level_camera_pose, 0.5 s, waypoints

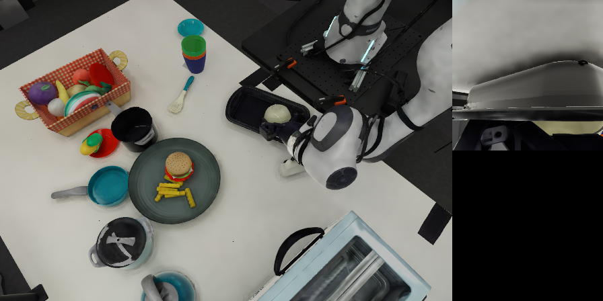R 155 754 497, -26 53 81, -95 -1 -30, 82. Camera 769, 0 89 45, 100 0 0
R539689374474553581405499470082

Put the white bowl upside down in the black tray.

R540689375474555579405500469088
